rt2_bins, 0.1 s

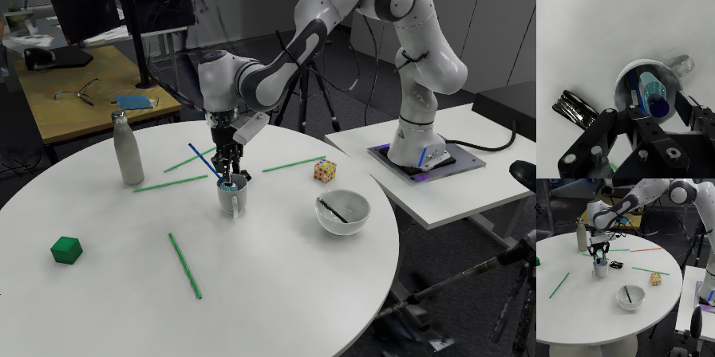R 661 4 130, -7 6 -100, 77 64 -2, 46. Camera 940 903 772, -33 -75 -57, -92 40 0

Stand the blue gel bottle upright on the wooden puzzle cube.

0 128 128 128 128 128 128 122
